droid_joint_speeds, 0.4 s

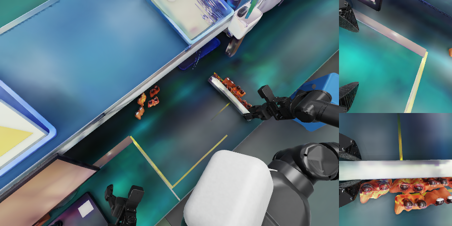R joints 89 -53 -48 -122 -70 29 3, 157 -479 22, 37 11 -92, 1 -99 -12, 39. L joints 37 71 -1 -155 29 64 12, 294 261 92, 56 -12 -82, -75 -48 -44, 92. Camera 214 40 1007, 22 -19 -96, -65 -76 0

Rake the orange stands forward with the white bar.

[0.00, -0.03, -0.05, 0.18, 0.04, -0.02, 0.18, 0.65, 0.00, 0.00, 0.00, 0.00, 0.00, 0.00, 0.00, 0.00]
